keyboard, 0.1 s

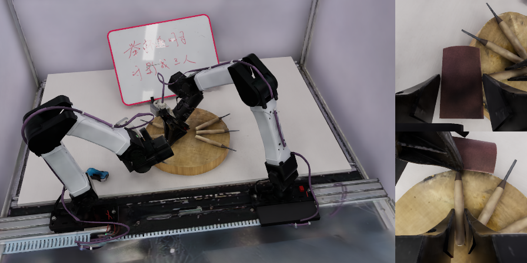R -102 977 974, -61 62 -49, -60 3 80, 15. L -190 973 915, -26 46 85, 84 -33 44, 66. Camera 1041, 0 69 72, 100 0 0

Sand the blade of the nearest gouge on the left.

R> x15 L> d7 r4 s10 k3 l2 x20
